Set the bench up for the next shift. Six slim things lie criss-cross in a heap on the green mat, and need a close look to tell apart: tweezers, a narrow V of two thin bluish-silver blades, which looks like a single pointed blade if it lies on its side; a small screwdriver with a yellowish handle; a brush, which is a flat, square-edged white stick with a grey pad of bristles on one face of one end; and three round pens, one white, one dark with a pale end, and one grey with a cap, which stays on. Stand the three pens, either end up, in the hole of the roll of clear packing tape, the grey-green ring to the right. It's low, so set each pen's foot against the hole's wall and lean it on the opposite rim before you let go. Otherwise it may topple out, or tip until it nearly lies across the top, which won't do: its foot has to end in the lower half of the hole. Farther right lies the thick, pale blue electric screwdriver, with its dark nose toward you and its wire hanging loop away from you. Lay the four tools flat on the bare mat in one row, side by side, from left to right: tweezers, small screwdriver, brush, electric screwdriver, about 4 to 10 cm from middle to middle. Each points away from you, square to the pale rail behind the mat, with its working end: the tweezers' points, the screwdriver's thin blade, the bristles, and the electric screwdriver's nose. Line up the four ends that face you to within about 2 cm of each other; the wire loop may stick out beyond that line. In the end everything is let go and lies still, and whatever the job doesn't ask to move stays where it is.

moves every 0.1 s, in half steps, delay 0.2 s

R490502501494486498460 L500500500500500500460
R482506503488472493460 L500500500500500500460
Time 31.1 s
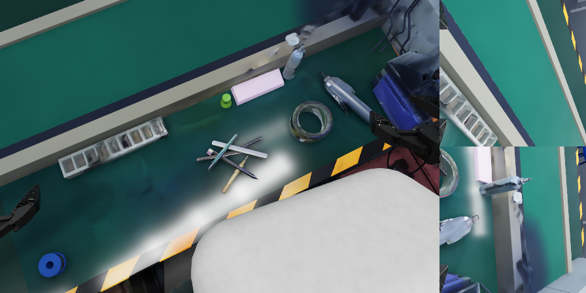C577 R584665312468559574593504537092e588653196 L396663273522558579596501472092e440646167

R482506507486466491460 L500500500500500500460
R480508505486466491460 L500500500500500500460e487484481
R482508505489466489472 L500500500500500500473e485480477
R482508505489466489482 L498502496498500502483
R482510507489466489492 L500500500500500500493
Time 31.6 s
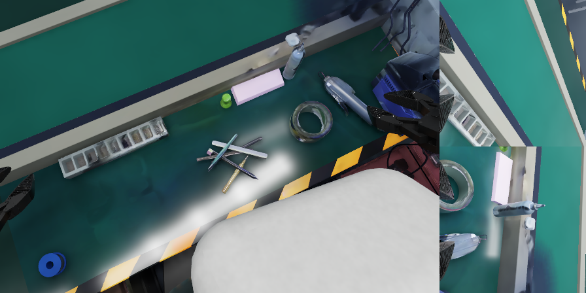C577 R579667312453569555579504561036e605649205 L396663273522558579596501472034e440645166

R482510507491466487500
R480510505491466487500 Le485480479
R480510505491466485500 Le483476475
R482510505493466486500 L498502496
R482510505493466486500
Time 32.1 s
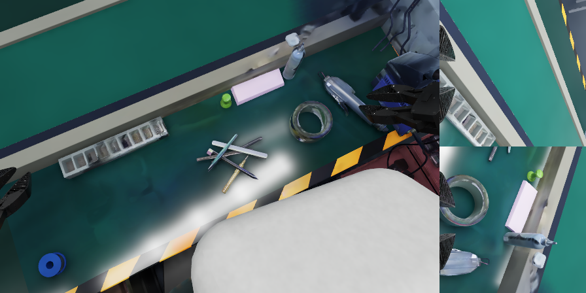C577 R573670313448579533557503582029e619640217 L396663273522558579596501472028e438642163

R482510505493466486500
R482510505495464484500 Le485480481
R482510505497464484500 Le483476479
R484510505497468486500 L498504496
R492506506499482490500
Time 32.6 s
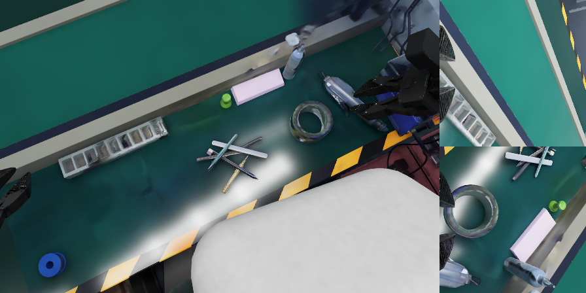C577 R569673314452587512529502596029e627630230 L396663273522558579596501472028e436640161

R492504506499482490500e510472533
R488506503499476490500e510470537 Le487482483
R492504506501478490500 Le485478483
R490506503501480490500
R490506505501480490500
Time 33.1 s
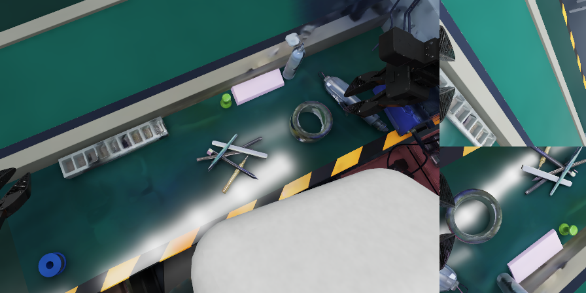C577 R566674314458591502510502600029e629624239 L396664273522558578596501472028e435638159

R490504503500482492500
R492502506500486494500e505478522
R492504504502486494500e505476522 Le485478485
R498502506502486492500 Le485478483
R496504504500488494500
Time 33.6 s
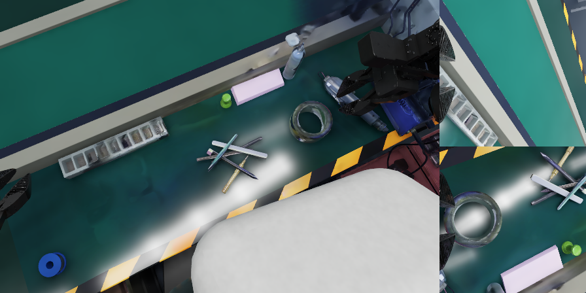C577 R563676315465593497495501600029e628621245 L396663274522557579596501472028e434636158

R494502504502490496500
R494502504502488494500
R494502502500488494500e501482518
R492502504502490496500e503480518 Le487480487
R498502506502490494500 Le485478485
